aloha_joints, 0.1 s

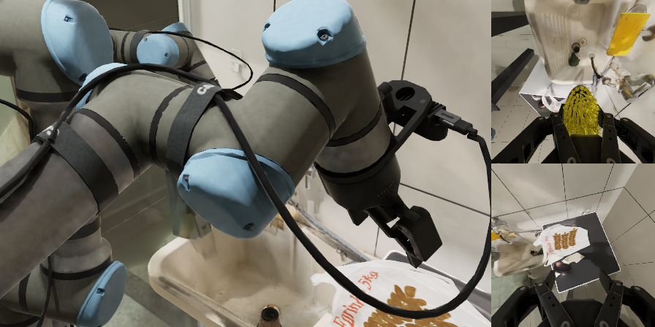R joints -72 -53 -111 -79 83 15, 370 -282 771, 49 1 -87, 1 -100 0, 87. L joints -49 -98 -103 -85 55 -61, 537 314 558, 22 -55 -80, 95 30 6, 60. Camera -40 -605 1163, 47 72 -51, 84 -54 0
[-0.855, -1.703, -1.798, -1.477, 0.962, -1.060, 0.68, -1.254, -0.928, -1.930, -1.381, 1.447, 0.267, 0.99]

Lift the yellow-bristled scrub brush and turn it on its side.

[-0.838, -1.681, -1.792, -1.653, 0.833, -0.894, 0.53, -1.254, -0.928, -1.930, -1.381, 1.447, 0.267, 1.00]
